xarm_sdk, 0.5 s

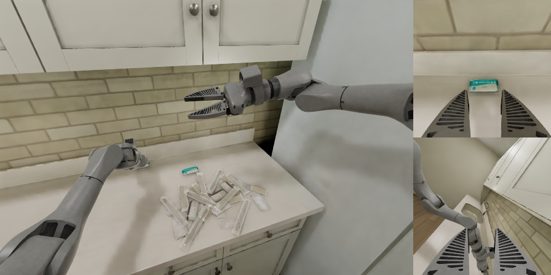R 536 75 476, -16 97 -16, 82 22 53, 56. L 758 397 77, 70 23 -67, 32 -95 0, 71. Base. Camera 53 22 651, 86 1 -51, 1 -100 -1
right.set_servo_cartesian([536.0, 74.5, 475.6, 107.1, -56.5, 175.1])
right.set_gripper_position(399)
left.set_servo_cartesian([757.6, 396.7, 77.1, 179.9, -47.7, 18.7])
left.set_gripper_position(501)
base.move(0.0, 0.0, 0.0)

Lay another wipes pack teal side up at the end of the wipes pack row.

right.set_servo_cartesian([536.0, 74.5, 475.5, 107.3, -56.4, 175.0])
right.set_gripper_position(412)
left.set_servo_cartesian([768.5, 330.7, 61.8, 180.7, -46.7, 20.9])
left.set_gripper_position(495)
base.move(-0.1, 0.0, 0.0)
